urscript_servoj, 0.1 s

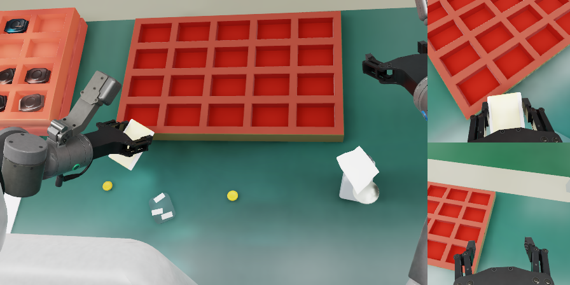R joints -6 16 24 -116 -10 55 48, 470 -334 224, 80 21 -57, 25 -97 1, 72. L joints -12 47 47 -115 -59 41 25, 401 113 80, 57 -35 -74, -50 -86 2, 51. Camera 19 -203 874, 41 19 -89, 9 -98 -16
servoj([-0.1009, 0.2762, 0.4149, -2.0300, -0.1799, 0.9566, 0.8341]) # right
rq_move(0) # right
servoj([-0.2061, 0.8119, 0.8226, -2.0030, -1.0350, 0.7096, 0.4369]) # left
rq_move(77) # left

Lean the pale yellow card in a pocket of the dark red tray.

servoj([-0.3260, 0.6729, 0.9638, -1.8790, -1.1059, 0.4953, 0.6266]) # left
rq_move(98) # left
